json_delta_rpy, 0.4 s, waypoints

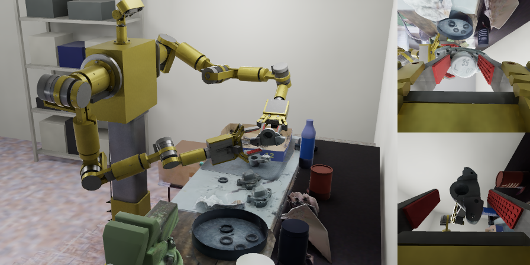R 608 -83 265, 80 57 17, 14 9 -99, 82. L 633 -28 267, 3 -94 -35, 100 3 0, 51. Camera 947 -1674 879, -32 88 -34, 94 34 0

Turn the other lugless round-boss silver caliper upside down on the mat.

{"right": {"position": {"x": 34.0, "y": 24.6, "z": 4.1}}, "left": {"position": {"x": -0.3, "y": -0.3, "z": 0.1}, "grip": 0.13}}
